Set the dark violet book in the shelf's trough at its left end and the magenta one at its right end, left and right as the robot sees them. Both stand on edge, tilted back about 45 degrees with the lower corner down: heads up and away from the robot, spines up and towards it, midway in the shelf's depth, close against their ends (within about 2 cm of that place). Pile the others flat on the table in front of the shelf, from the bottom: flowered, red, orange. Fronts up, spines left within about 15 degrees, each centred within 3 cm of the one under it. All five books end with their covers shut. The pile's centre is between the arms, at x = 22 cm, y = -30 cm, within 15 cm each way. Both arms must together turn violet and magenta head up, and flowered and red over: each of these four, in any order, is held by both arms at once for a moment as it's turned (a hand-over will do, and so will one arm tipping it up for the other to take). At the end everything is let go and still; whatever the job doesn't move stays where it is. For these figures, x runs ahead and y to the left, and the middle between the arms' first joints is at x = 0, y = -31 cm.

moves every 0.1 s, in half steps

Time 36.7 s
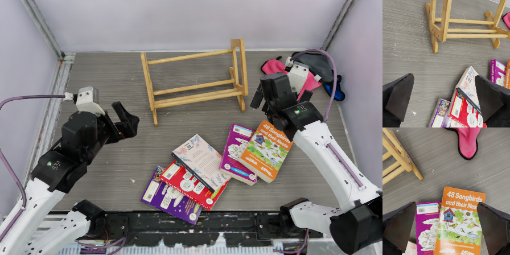C561 R566690374529559576591506460089 L451681356521540589592461496089

R511520485486492510477
R523542470473484518477
R539576439451472539484
R542598411439460556500
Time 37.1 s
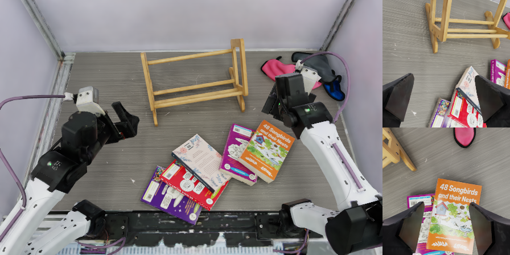C561 R573697370521572567591510460066 L451681356521540589592461496089

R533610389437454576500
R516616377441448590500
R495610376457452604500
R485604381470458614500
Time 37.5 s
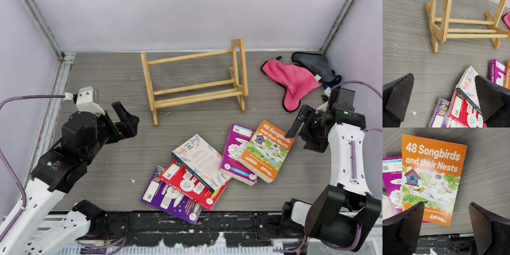C561 R585717352483590541584535459066 L451681356521540589592461496089

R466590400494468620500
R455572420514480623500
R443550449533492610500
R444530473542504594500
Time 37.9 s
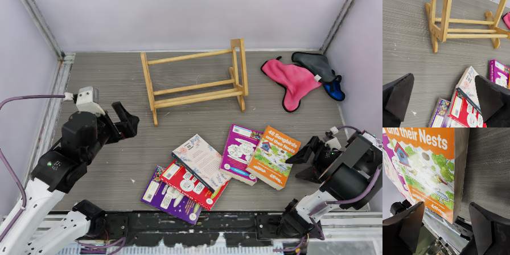C561 R583733338439571534557570456066 L451681356521540589592461496089

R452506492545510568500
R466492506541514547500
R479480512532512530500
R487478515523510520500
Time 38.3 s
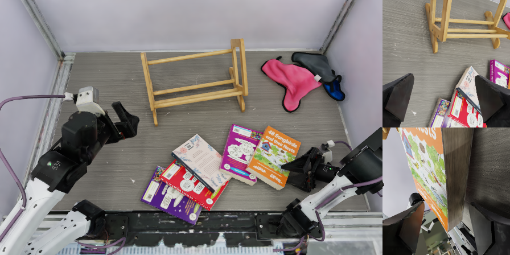C561 R577737336424545546533589467066 L451681356521540589592461496089

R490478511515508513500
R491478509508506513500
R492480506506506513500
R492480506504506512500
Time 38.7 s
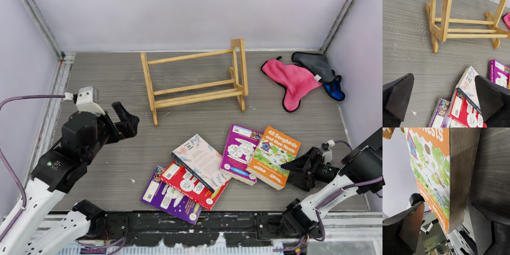C561 R577736336424543548532590470066 L451681356521540589592461496089

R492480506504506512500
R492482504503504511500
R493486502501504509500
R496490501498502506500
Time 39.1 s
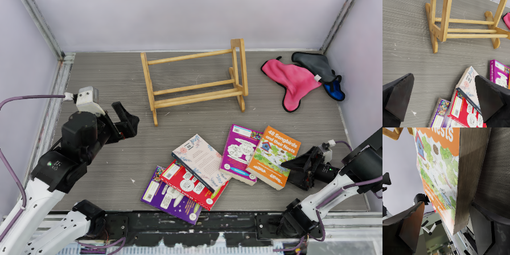C561 R576735337423539551528592471066 L451681356521540589592461496089

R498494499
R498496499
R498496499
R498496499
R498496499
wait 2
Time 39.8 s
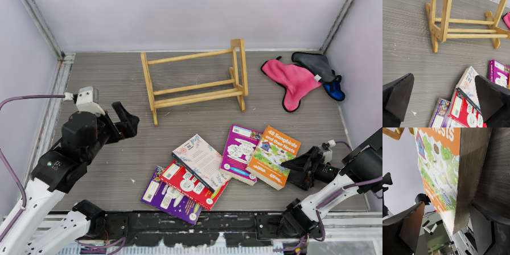C561 R576734337423538551527592471066 L451681356521540589592461496089

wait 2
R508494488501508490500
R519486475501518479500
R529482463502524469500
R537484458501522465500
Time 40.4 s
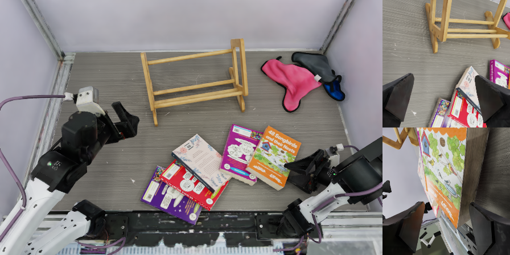C561 R579730334433543561531590470066 L451682356521540589592461496089

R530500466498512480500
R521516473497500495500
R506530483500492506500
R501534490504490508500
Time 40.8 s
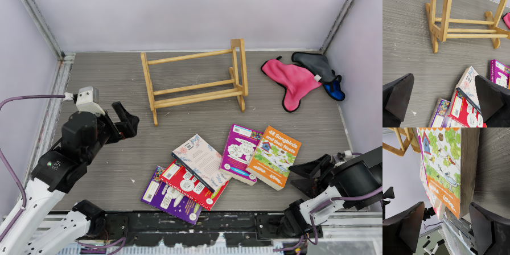C561 R580730331436542564526591467066 L451682356521540589592461496089

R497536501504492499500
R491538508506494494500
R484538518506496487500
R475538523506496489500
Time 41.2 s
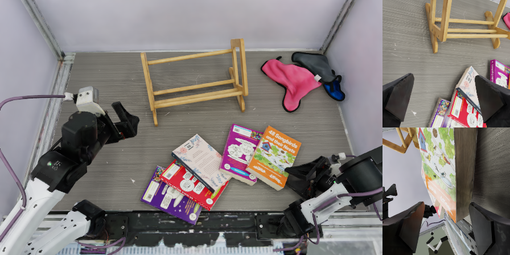C561 R577733331433539563523592467066 L451682356521540589592461496089

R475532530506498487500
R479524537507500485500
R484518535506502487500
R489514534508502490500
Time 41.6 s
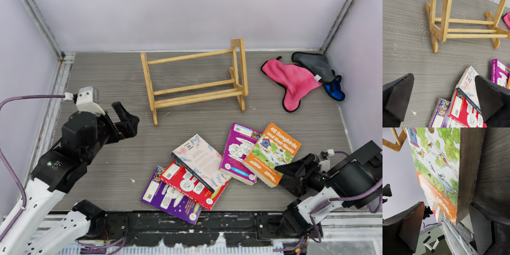C561 R571735334433541561526591468066 L451682356521540589592461496089

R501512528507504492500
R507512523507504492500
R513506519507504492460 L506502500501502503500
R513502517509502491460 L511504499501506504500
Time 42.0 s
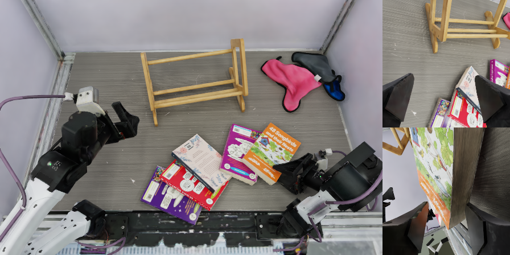C561 R570734336434541562524591466042 L451682356522540589592461495089

R514484515510500489460 L543514497503520516500
R511468516510498489471 L573524497508534528500
R511446516509498491472 L614538492515552543477
R511430518509496491473 L635542492523562552477
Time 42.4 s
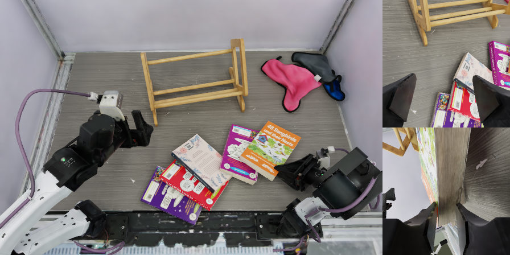C561 R570730336435542563526590466026 L465688353535544583593473475075

R515418520507496492474 L643540488534564556483
R515410518506496494475 L645534487541564554500
R537404523502496482476 L644532480549560550500
R554404527497494470478 L644522478555558544500
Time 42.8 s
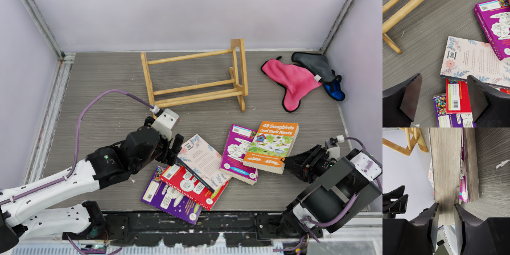C561 R573719338437544564531590469022 L486699348549549572582501443066

R583420530492486442479 L644524472560554541500
R603436532490482421479 L645524468563552540500
R615464528485474405479 L644524461565550539500
R623484524483470393490 L642522459566548535500
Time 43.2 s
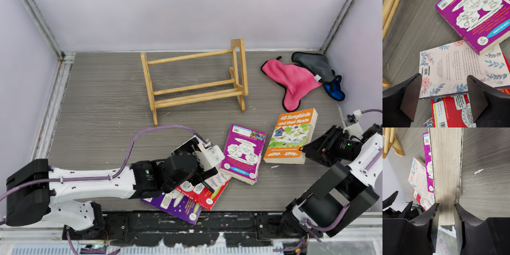C561 R587707342452569554565569468022 L511713337561549563549539422066

R630502522479468392490 L638516458569546533500
R640514523477466391490 L642508459570546532500
R641524526477468399490 L638504466571544532500
R641528532481468405490 L632510470571542534500
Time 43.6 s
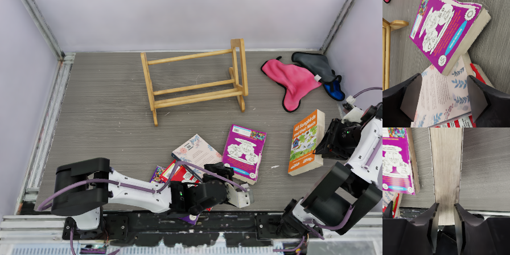C561 R598710341476591533590533473022 L530726328566547558513569429065

R627524538489472420490 L608518479566538535500
R614518544497478434490 L592524484562534535500
R601520546504486444490 L570508494551524525500
R592528545507492454490 L560492497543518516500
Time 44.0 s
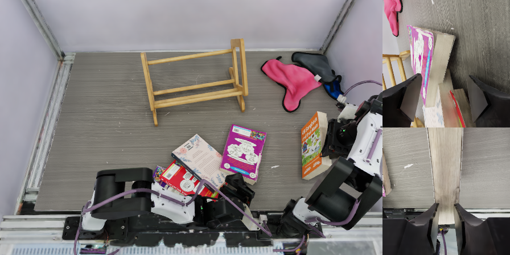C561 R605714341488596525597516483022 L540737324567548557483584449065

R581530542509496461490 L544476500530510506500
R568530537509498467490 L534472501521506501500
R562524535508498469490 L525472502514502496500
R562524535508498469490 L520472503509500492500
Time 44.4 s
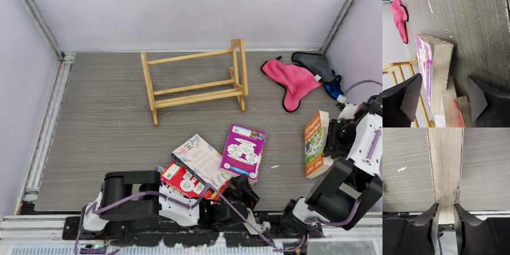C561 R606715342491596526598513484021 L543737324567547557476587457065

R562524535506498470490 L520472503507498492500
R564524536506498470490 L519472500505498491500
R564524536506498470490 L519474500505498491500
R564524536506498470490 L516476501503498491500
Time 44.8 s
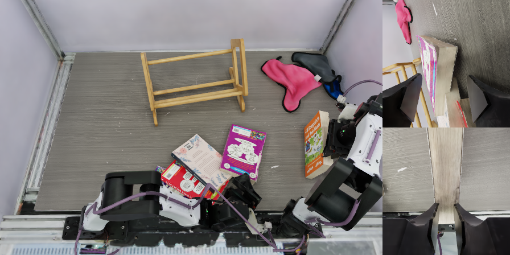C561 R606715342491596526598513484021 L544735324568544558477588459065

R564524536506498470490 L510484501502498494500
R562524535506498470490 L504492501
R562524535506498470490
R564524536506498470490
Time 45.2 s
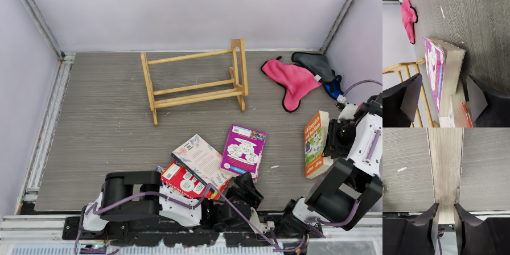C561 R606715342491596526598513484021 L546733324569542559480589460065

R564524536506498470490 L498504499
R562524535506498470490 L498504499
R562524535506498470490 L498504499
R564524536506498470490 L498504499
R564524536506498470490 L498504499
R562524535506498470490 L498504499
R562524535506498470490 L498504499
R564524536506498470490 L498504499
R564524536506498470490
R553516532504498470490 L503508503499502502500
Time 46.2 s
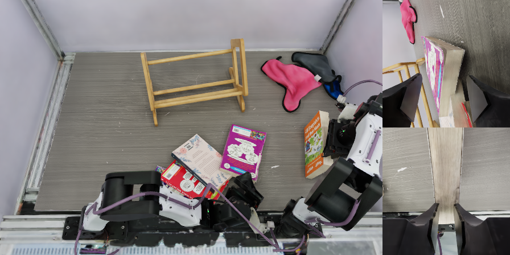C561 R606715342491596526598513484021 L545734324568543559479589460065

R541510528504498470490 L506512508501504503500
R532498525502498469490 L510516520503506505500
R523490520501498471490 L517516531503508503500
R536486525501500473490 L524506542502508501500
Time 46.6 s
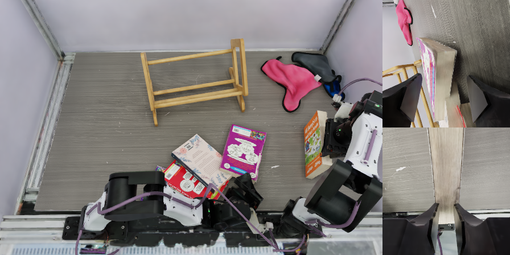C561 R605715342495597524599509486022 L546737326568545559475589461065

R548486527504502476490 L529496554501506496500
R559486530505502478490 L527494553501506496500
R568486535505502478490 L524494548501506496500
R568490537505502478490 L520494534499506496500
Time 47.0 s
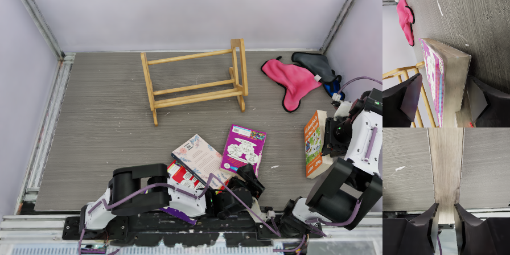C561 R605715343495597522599509486022 L548737334567544559475589462065

R566494535508502477490 L518494523499506496500
R561498533508502475490 L515494513499506496460
R557500532510500476490 L512494508499504496460
R557500532510502476490 L512488508499504496460
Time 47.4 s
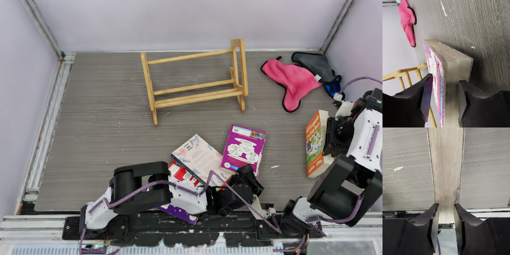C561 R606715343494598521599509486022 L549736335568543559475590463033

R557502532510500476490 L510488508499504497466
R556502533508502475490 L508478509497504501468
R554502533510500476490 L507466511497506503469
R554496533510500476540 L509448511497506503469
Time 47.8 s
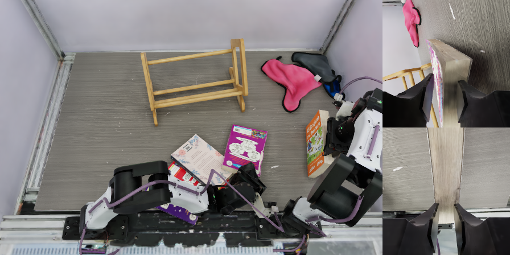C561 R607715343495598521599509486023 L551734336568542560477590463030

R554488533510500476540 L506430513499506504490
R548464533509500478540 L504406514492506499490
R538440532511498480507 L499390516485506493472
R516422533514488477500 L489372522465502478476
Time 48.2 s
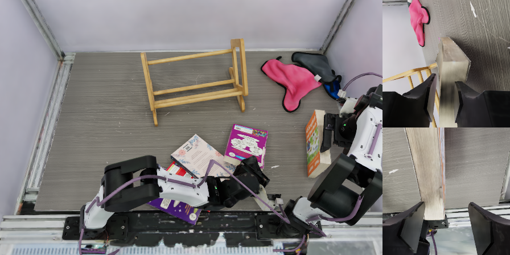C561 R610711344500597523599504485064 L551725339568544558476589461023

R493422527514480477500 L482348530449496462477
R464432520516468476500 L472318541432486439477
R445430520521460473500 L467298548423478422477
R440432522528456472500 L466298546418472410490
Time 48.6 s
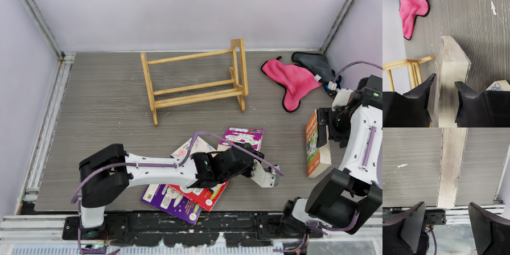C561 R602702346501596528600499500064 L546710346571550550496573432023

R439438524528454472500 L468310538418468405490
R441446525530454474500 L476338528414466404490
R441452525529454476500 L481358525414464404490
R440454522531454477500 L487376527411460405490
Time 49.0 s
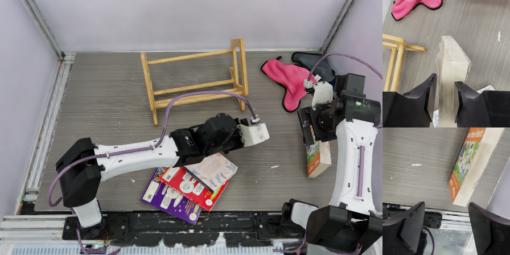C561 R589694346500591540597489524064 L540698353575546548534536413023

R437454523533452477500 L489382532411456407490
R436452523537452478500 L491390533410452409490
R433448524538452481500 L494402530406452414490
R433444524542452482500 L491414528406450422490
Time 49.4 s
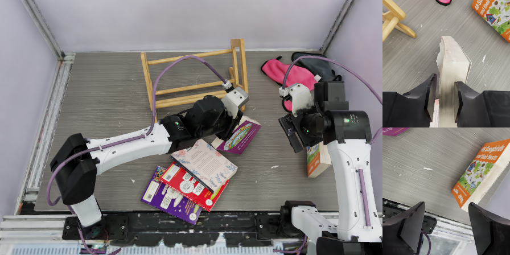C561 R576689344493586550586480547064 L535696360572546551563485424023

R430440527547452486500 L485422531403448430490
R427436530551450487500 L478430535405444437490
R423434535554450490500 L470442539403440444490
R417436546553452492500 L464456539403438451490
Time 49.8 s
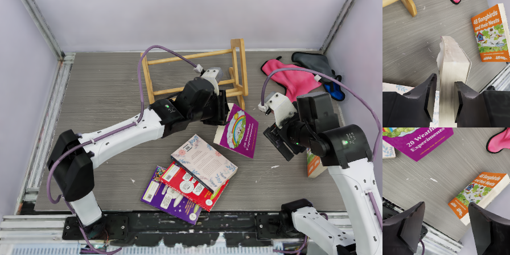C561 R563683341479578558568469566064 L529694367566556551575445464023

R414438556553454492500 L457470534399438456490
R409446571551456494500 L451472534401436456490
R405450578552460494500 L449470534401434455490
R405456584550466496500 L450464536411434451490
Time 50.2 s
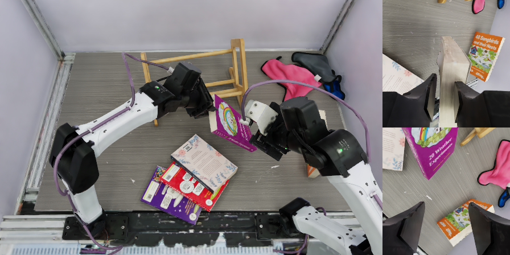C561 R551680344466571562548456576064 L518697374555571544571433520023

R403462588548470495500 L456458536416434449490
R413462583545478498500 L468454532432444452490
R424462576542482501500 L480450529442452453490
R441458565537490504500 L496448520459468457490
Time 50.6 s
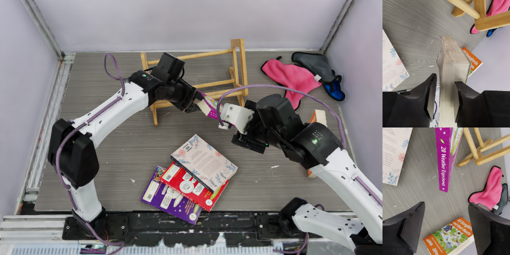C561 R540683350461569561533448579064 L508699381550578537549439562023

R455454554534494507500 L504446512470478463490
R465454547531498508500 L513444504484488467490
R472458541527500509500 L518444502492496472490
R477460537525500508500 L521444501498500474490
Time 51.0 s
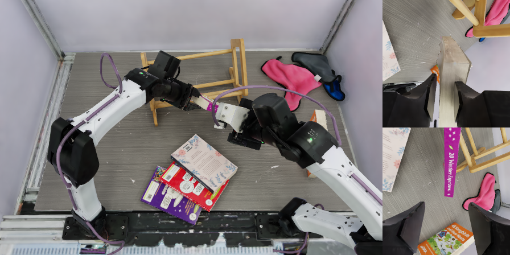C561 R538682352460566563531445577064 L507699381551579534540443572023

R478462535522500509500 L518444502502502475490
R479464533522500509500 L518446502503504478490
R479464533520502509500 L518446502503504478490
R482468530520502509500 L518448502505504478490
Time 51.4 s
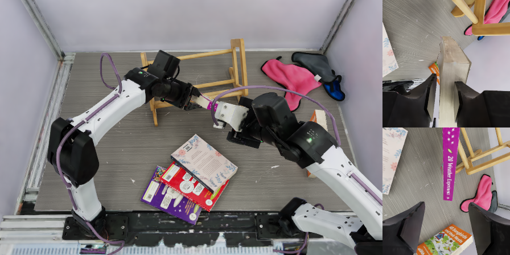C561 R537681353459564565531443576064 L507698381552579533539444573023

R483470526516502508500 L516452503506504481490
R487474519514502509500 L512462502504504487490
R491478514510500508500 L507470498505502491490
R493486508506500506500 L503478499504502495490
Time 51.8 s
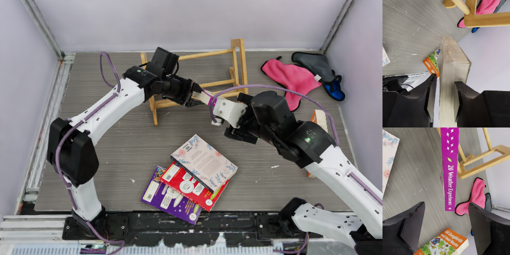C561 R535678356458559569533439572064 L509694382558574533535441572023

R497494503 L499488497
L497492497
L495494496
R501502496 L495494496
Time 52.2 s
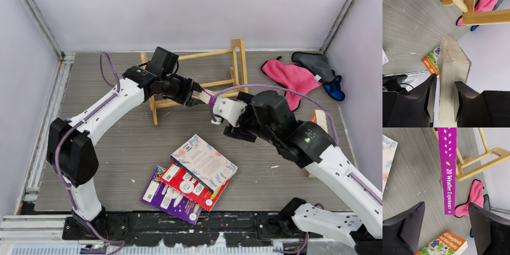C561 R535677357457557570534438571064 L510693382559573533535440572023

R501502496 L497496497
R501502496 L496502499
L498508499
L498510499
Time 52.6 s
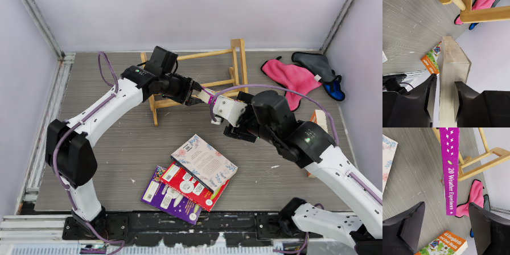C561 R535677357457557570534438571064 L510691382560573534534439571023

L498510499
L498510499
L498508499
R501504498 L498508499
L498508499
L497508501
L499506502
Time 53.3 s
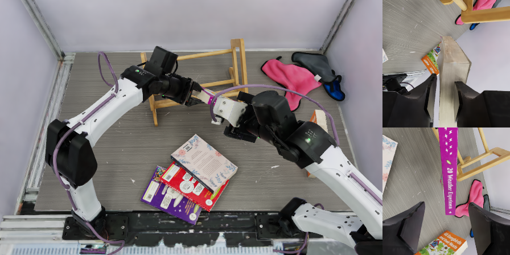C561 R535677357457557570534438571064 L509692381560573533535439571023

L499506502
R499512510 L499506502
R495524522499498502500 L499506502
R487540540 L499506502
R479546558504496508500 L499506502
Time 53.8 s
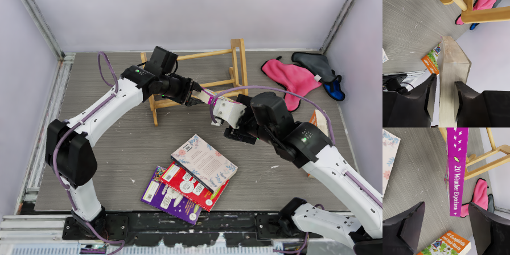C561 R535683358458560568533440573064 L509692381560573533535439571023

R471542568509494511493 L499506502
R468534571512492515493 L499504502
R468512559515492513491 L499504502
R472494547515492513500 L499504502
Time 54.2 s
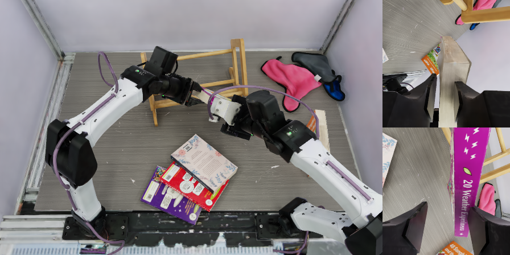C561 R533692365456560567534442574056 L509692381560573533535439571023

R476482534513494511460 L499504502
R484482524512496508460 L499504502
R487486519509498505460 L499504502
R489490513507498504477 L503500505
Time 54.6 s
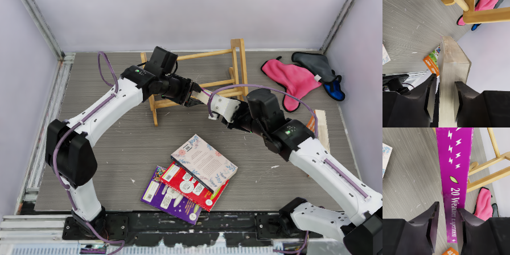C561 R532691368454557568535440573023 L509692381559574533536440571023

R490490511505498504478 L503500503
R490490511505498504478 L503500503
R490490511505498504490 L503500503
R491490509505498504490 L504500501
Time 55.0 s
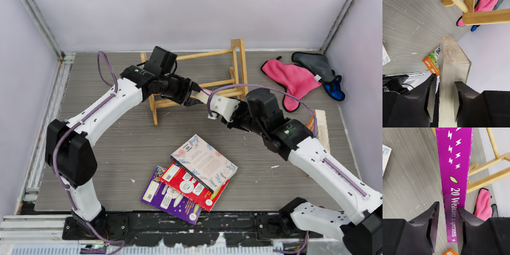C561 R532691368454556569535440572023 L508692382559574533536440571023

R494490506 L502498501501500498533
R497492503 L500496500501500498533
R508498503 L481488500501500498531
R519494506505502504490 L458490488
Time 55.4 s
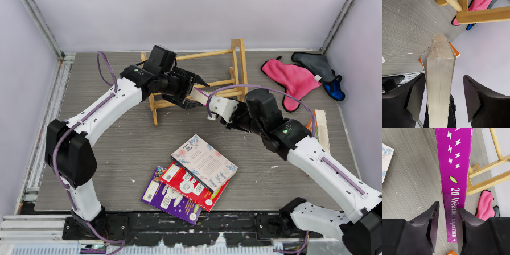C561 R531693369452557567534441574023 L509691383561571535533437571055

R539488509506518515490 L432494471501502504500
R556482510505532523490 L408498453504502506500
R552452521506552546490 L403532417513502506500
R541412537510570566490 L416568390518506508500
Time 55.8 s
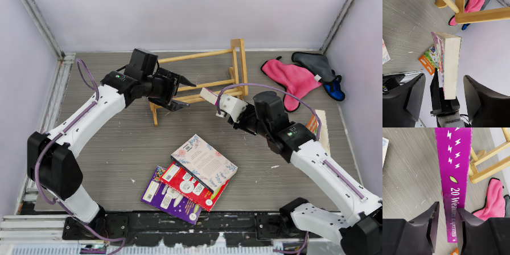C561 R538697369457557570548449571023 L497688378562568540528433569055

R502376570510578583490 L439612374523510512500
R476354597510582590490 L456630378529510514500
R457354635511582586490 L468636388535510516500
R452368657513584580490 L469634397537508515500
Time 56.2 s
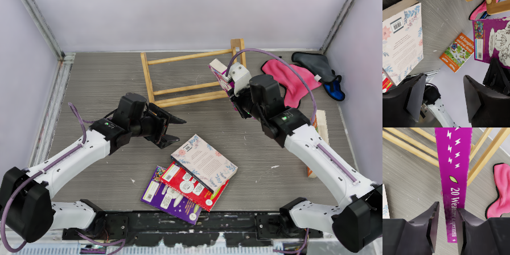C561 R535688382469550581582472549023 L491706357563564544533427560055

R463400644514574566490 L470618418534506518500
R478424623512566552490 L471608436532504519500
R496432589515552539490 L475584460525502519500
R503426566518542529490 L475574473518500521500
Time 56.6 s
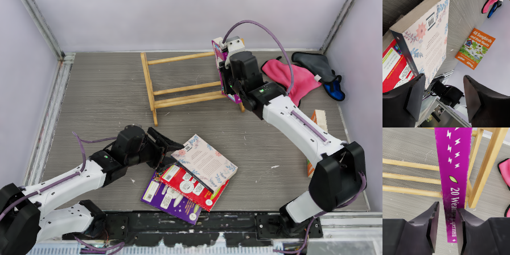C561 R530689399482550585596489527023 L489718345564559549536420548055

R509420543520530521490 L475556485512498521500
R511418529522522518490 L478548491506498519500
R512420521523518514490 L476546490504498518500
R511426516522516511490 L474550489500498519500
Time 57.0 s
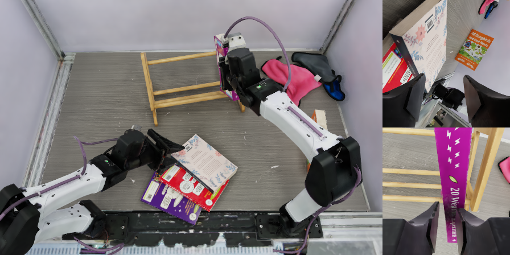C561 R530688401485549586597493521023 L489718345564556553535418544055

R511426516522514511490 L473552487497500520500
R511426516522514509490 L475550485497500520500
R509428516520512509490 L475550485497500522500
R508438513518510508490 L477546486496500520500
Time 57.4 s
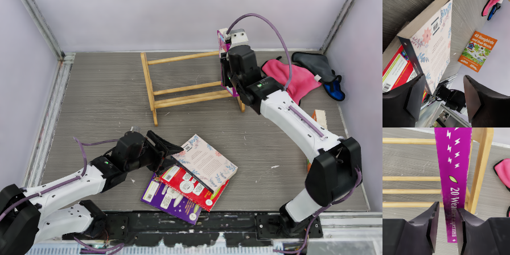C561 R531683403488544589598494516023 L488720345562558553538419544056

R506456506513506506490 L483534488495500515500
R504476499507502504490 L488524492497500509500
R502490494 L494514494
R500496494 L499506497
